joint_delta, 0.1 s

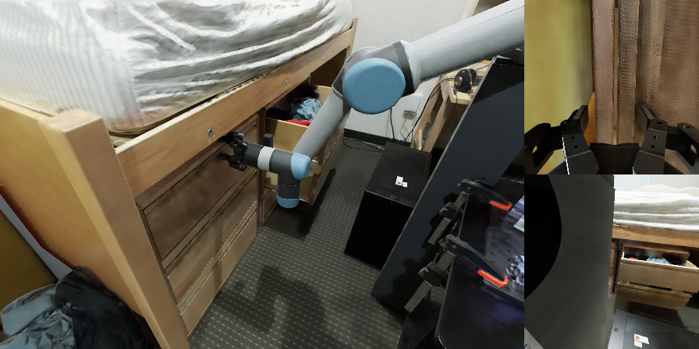R joints -154 29 37 -244 -103 91, 665 401 -458, 98 21 -4, -4 -1 -100, 56. Camera 105 899 -18, 49 -63 -60, -78 -62 2

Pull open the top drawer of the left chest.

R500474536486500500500
